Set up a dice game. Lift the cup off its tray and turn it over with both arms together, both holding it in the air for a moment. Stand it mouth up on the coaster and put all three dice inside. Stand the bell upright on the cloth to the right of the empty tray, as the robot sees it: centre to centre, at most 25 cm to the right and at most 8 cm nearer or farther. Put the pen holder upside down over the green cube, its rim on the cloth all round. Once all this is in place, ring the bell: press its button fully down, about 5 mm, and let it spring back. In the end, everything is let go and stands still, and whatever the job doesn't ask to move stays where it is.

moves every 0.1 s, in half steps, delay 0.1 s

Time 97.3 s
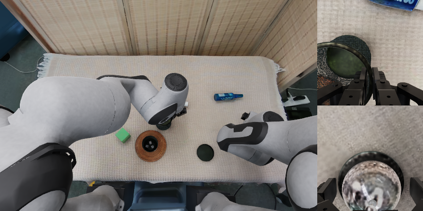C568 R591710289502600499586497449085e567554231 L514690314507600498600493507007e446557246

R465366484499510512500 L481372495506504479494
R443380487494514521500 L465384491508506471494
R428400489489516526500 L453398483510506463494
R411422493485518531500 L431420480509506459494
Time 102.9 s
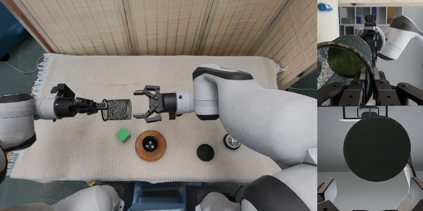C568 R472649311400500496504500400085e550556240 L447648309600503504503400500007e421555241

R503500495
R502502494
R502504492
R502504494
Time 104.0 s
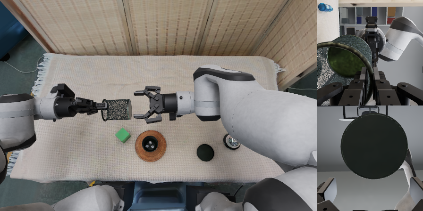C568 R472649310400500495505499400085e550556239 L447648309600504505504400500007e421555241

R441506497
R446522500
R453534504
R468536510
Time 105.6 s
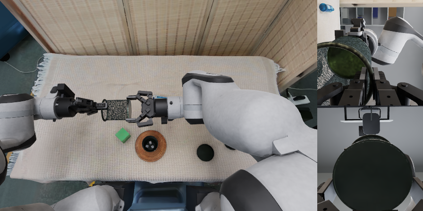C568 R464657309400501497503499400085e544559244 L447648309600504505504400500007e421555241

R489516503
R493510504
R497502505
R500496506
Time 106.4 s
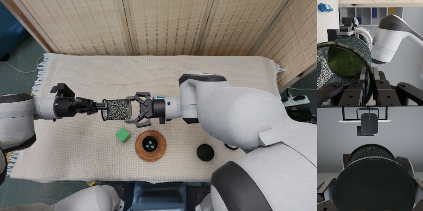C568 R462659309400500496504500400085e542560246 L447648309600504505504400500007e421555241

R504494501
R502494501
R502494501
R502494501
R502496501500500500460
R502496501500500500460
R500498500500500500460 L501504498
R501498498500500500460 L501504498
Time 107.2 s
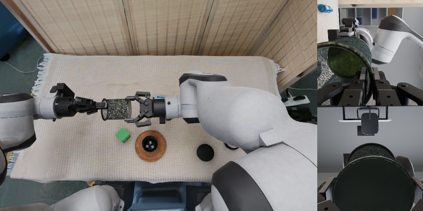C568 R462659309400500496504500400082e542560246 L447648309600504505504400500007e421555241

R501498498500500500460 L501504498500502500520
L501504498500502500520
L501504498500502500518
L501502498500502500510
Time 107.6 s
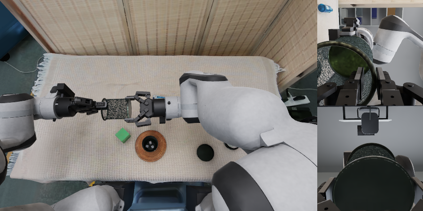C568 R462658310400500496504500400082e543560246 L447648309600503505503400501025e421555241

R501504496
R501506496
R501506496
R501504496
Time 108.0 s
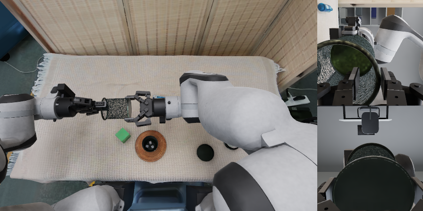C568 R462658310400500496504500400082e543560246 L447648309600503505503400501026e421555242

R499504498
hold
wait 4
R506502500 L469498498
R515502500 L441498497
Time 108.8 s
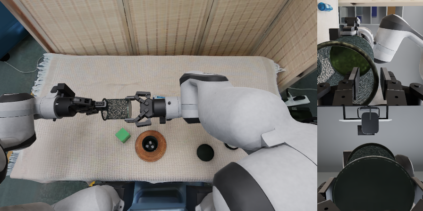C568 R462659309400500496504500400082e543560246 L447648309600504504504400500026e420555242

R518502501 L424496496
R518510494504498485490 L406498494500496506500
R518516488505494472490 L401502490498496514500
R503520482509492459490 L401504482497496528500
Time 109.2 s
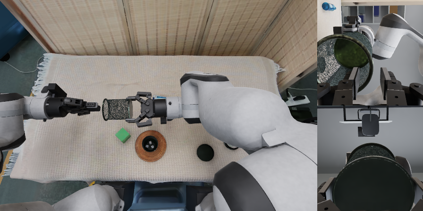C568 R464661309400505496504500400082e543559244 L436648308600508504508400500026e419555241

R486516476509492451490 L403502474496496538500
R472514472510490447490 L404500470493494548540
R465512468510490447490 L407498469492492554540
R465514470512490447490 L409494468493490558540
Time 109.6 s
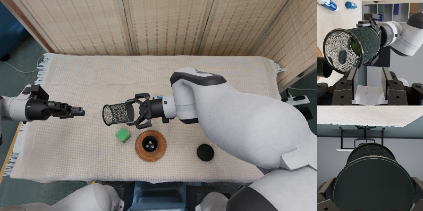C568 R460666305406533492510503401082e546556237 L419650302595530503530405501041e420554235

R467518475512492445490 L410492466493490558540
R468520479512492445490 L412492466493488558539
R467520483512492445490 L412494466493488558531
R466520487512492445490 L412496466493488558523
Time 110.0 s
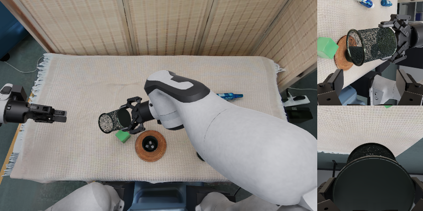C568 R456669301417555490515505401082e546554231 L407650297585553502553415502070e424552227

R465520491512492445490 L410498464493486556515
R463520492514494448490 L410498464495486557507
R462520494514494448490 L412500464495486557500
R460522494514494448490 L415500463495486557500
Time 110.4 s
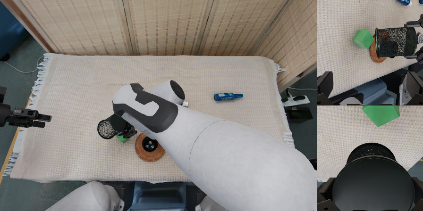C568 R451673296439578489523504403082e543554229 L391650292564577502576436505085e431551218

R460526496514494448490 L419502462495486557500
R457530499514496448490 L419502462497486557500
R454532500516496448490 L420502460497488557500
R454532500515496450490 L422502460497488557500
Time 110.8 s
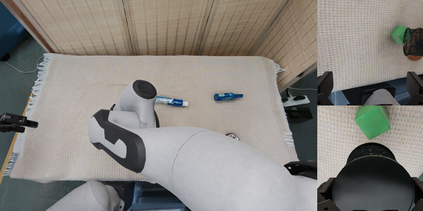C568 R448676292460591491528503404082e540555228 L378650287544590501590456507085e435551213

R454530502514496454490 L427502462498488553500
R461524506511498466490 L448502472499488543500
R468520510508498469490 L457502476500488537500
R477516515506498470490 L464504478502488532500
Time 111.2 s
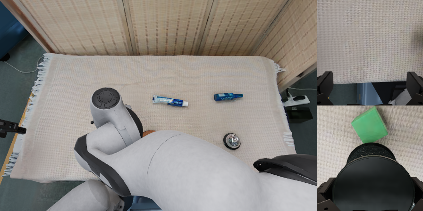C568 R443680290479598496531503405082e533557230 L367650282523597499597477509085e440552209

R479512515505498472490 L466504481502488530500
R480508513506498477490 L472504482502488525500
R480506513505500481490 L477502484502488523500
R484504512504500485490 L485502488503488519500
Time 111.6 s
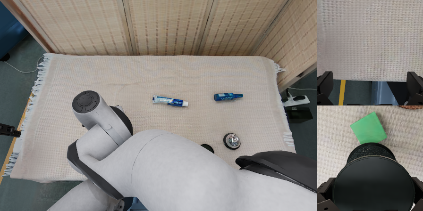C568 R441682289490599497533501406082e529559231 L362650280512599499599488509085e443552207

R486504513504500485490 L487502488504488518500
R488504515506498485490 L487502488504490518500
R486504513506498485490 L485500488504490518500
R486504513506498485490 L484500490502490517500
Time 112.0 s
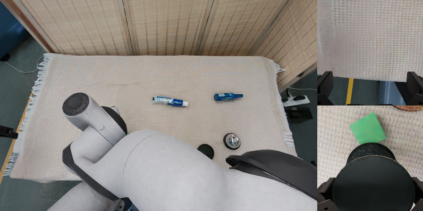C568 R440683289495600498534500406082e527560231 L359651279506600499599495510085e444552206

R488502513503500488490 L490500491503490513500
R490500516504500493490 L497500495504490509500
R492498516503500495490 L501502496504490507500
R493498517503500495490 L501502496504488507500
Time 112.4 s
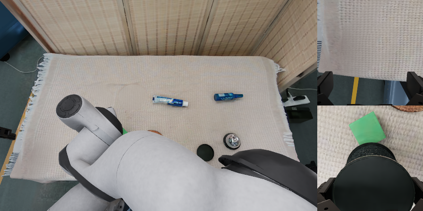C568 R439683288498600499534499406082e525561231 L358650278503600498600497510085e445552206

R494496515503500495490 L501502496504488507500
R494498513 L501500496504490507500
R495500509 L503500495503492505500
R497502503 L503498495503494505500
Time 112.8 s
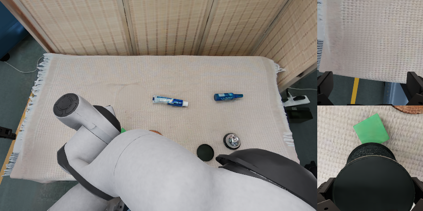C568 R439683290500600500534500406082e524562231 L358651278501600499599499513085e446553205

hold
hold
hold
hold
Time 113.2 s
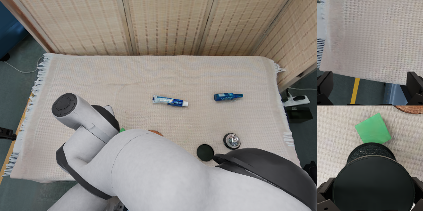C568 R438683290500600500534500406082e523562232 L359650277499600501599501515085e448553204

L497502503
L497502503
L497502503
L497502503
L498502501
R525500507 L498502501
R544502512 L498502501
R558504515
R561502512
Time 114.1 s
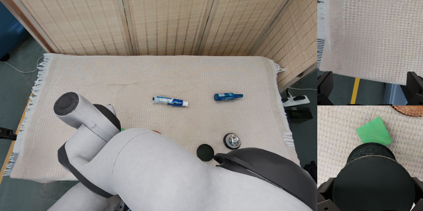C568 R441684292502600500533500405082e524562232 L359651277499600500599501515085e448553204

R546500506
R539498502
R533498501501496504490 L498498501
R531500502501496504490 L498496501
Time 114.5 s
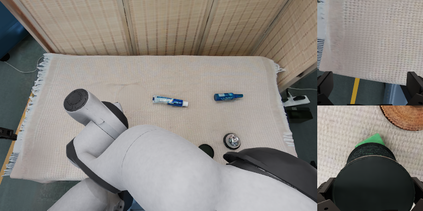C568 R448684294503600499532498405082e527561232 L358651278499600500599501515085e448553204

R528500503502496507490
R528500505502496507490
R528500505502494507490
R528500505502494507490
